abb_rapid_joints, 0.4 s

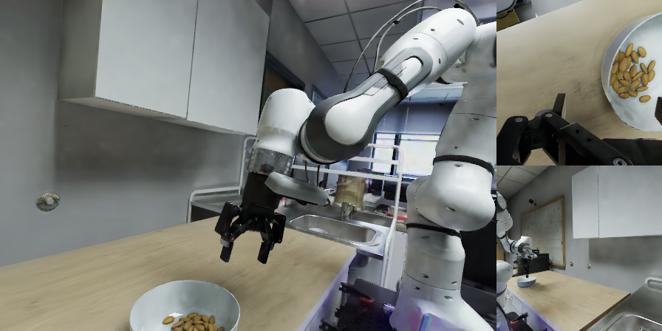R joints 14 -14 32 -149 22 145 51, 323 345 286, 8 19 -98, 37 91 21, 88. Camera 84 736 496, 54 -84 -5, -83 -54 10
MoveAbsJ [14.1,-14.4,32.4,-148.7,21.7,145.2,51.2], vmax, fine, tool0;
g_MoveTo 88.1;

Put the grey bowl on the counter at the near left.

MoveAbsJ [14.0,-13.9,32.3,-147.9,21.5,145.1,51.3], vmax, fine, tool0;
g_MoveTo 87.8;
